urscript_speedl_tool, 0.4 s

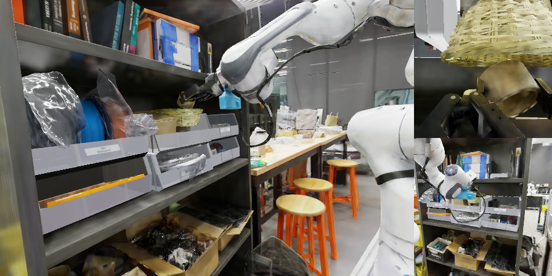R -73 -60 770, -81 35 47, -50 -2 -86, 60. Camera 624, -1 11 99, 100 5 0

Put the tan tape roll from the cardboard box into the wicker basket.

speedl(in_tool([0.001, 0.000, 0.007, 0.01, 0.02, -0.01]), a=5)
rq_move(194)
